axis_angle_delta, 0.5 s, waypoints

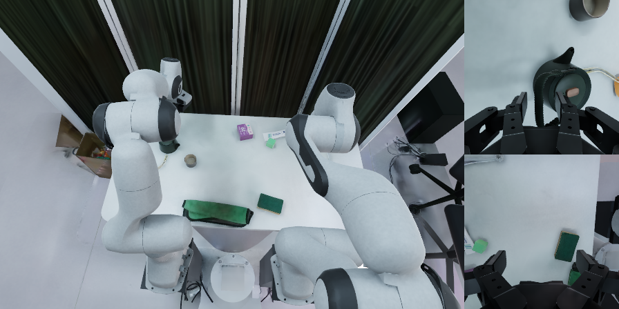R 329 -247 312, -2 -1 -100, -100 -1 2, 85. L 558 332 88, -35 9 -93, -90 25 36, 36. Camera -149 6 1141, 48 2 -88, 7 -100 2

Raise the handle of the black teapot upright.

left position: -0.9 0.4 -0.5; rotation: -0.10 -0.97 0.21 1.3; gripper: 3.6
